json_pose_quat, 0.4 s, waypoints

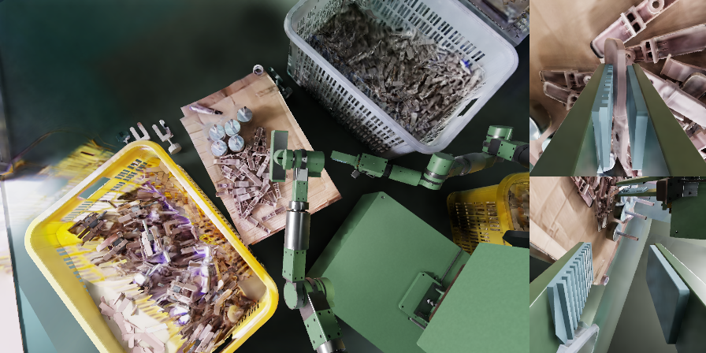R 429 -185 468, 91 25 -32, 25 26 93, 34. L 605 -79 401, 23 -16 -96, -55 80 -26, 8. Camera 512 103 1309, 8 -11 -99, -80 -60 0
{"right": {"position": [0.429, -0.185, 0.468], "rotation": [0.395, 0.431, 0.689, 0.429], "gripper": 0.034}, "left": {"position": [0.605, -0.079, 0.401], "rotation": [0.085, -0.299, 0.944, -0.111], "gripper": 0.008}}

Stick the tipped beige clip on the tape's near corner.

{"right": {"position": [0.441, -0.123, 0.486], "rotation": [0.441, 0.264, 0.760, 0.398], "gripper": 0.033}, "left": {"position": [0.582, -0.054, 0.439], "rotation": [-0.109, -0.441, 0.877, -0.158], "gripper": 0.000}}
